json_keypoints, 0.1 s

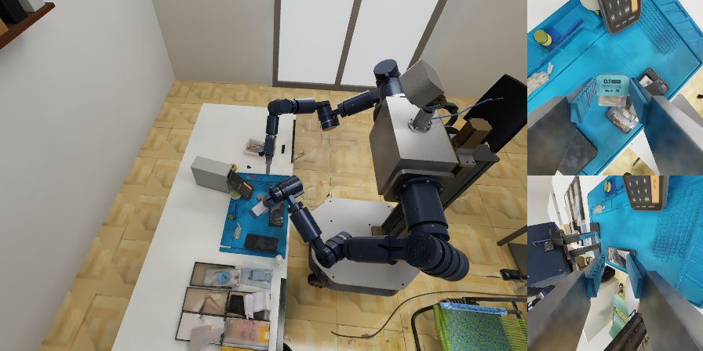R 500 -85 147, 2 74 -67, 0 -67 -74, 26. L 507 80 87, 21 -33 -92, -68 -72 11, 38. Camera 420 710 1197, 7 -59 -80, -99 -12 -1
{"right": {"points": [498.0, -173.5, 228.0, 499.9, -69.1, 164.6, 499.8, -100.1, 130.4]}, "left": {"points": [481.9, 120.1, 197.2, 487.3, 59.1, 90.0, 526.9, 100.9, 83.9]}}

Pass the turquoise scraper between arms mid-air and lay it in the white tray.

{"right": {"points": [498.1, -173.4, 228.2, 500.0, -69.1, 164.6, 499.8, -99.9, 130.6]}, "left": {"points": [482.1, 109.3, 197.9, 486.1, 37.5, 99.4, 522.9, 59.6, 94.3]}}
